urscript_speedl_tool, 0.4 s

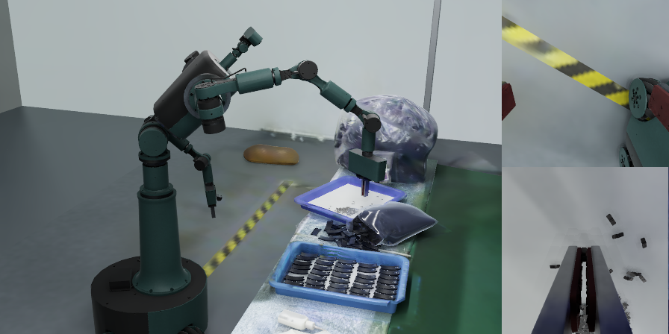R 410 813 1959, 0 100 0, 54 0 -84, 2. L -188 1198 2647, 10 99 2, 14 1 -99, 86. Base. Camera 864, 0 34 94, 100 0 0

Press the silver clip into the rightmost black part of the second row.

speedl(in_tool([0.003, -0.001, -0.054, 0.00, 0.01, -0.01]), a=5) # right
rq_move(255) # right
speedl(in_tool([0.000, 0.000, 0.000, 0.00, 0.00, 0.00]), a=5) # left
rq_move(0) # left
set_base([0.000, 0.000, 0.000])
